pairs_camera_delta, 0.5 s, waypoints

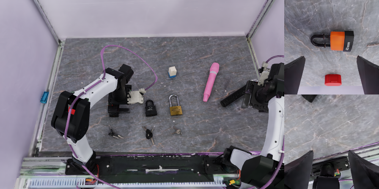R 441 48 846, 15 10 98, 96 23 -17, 61. L -133 49 1021, 3 48 88, -2 88 -48, 88. Camera 979, -3 -47 -88

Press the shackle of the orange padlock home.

R: position x=-2 y=-4 z=-2 rotation rx=+1.1 ry=-0.8 rz=-1.0 grip=-1 | L: position x=+0 y=+4 z=+4 rotation rx=-0.8 ry=-0.4 rz=+0.4 grip=+1
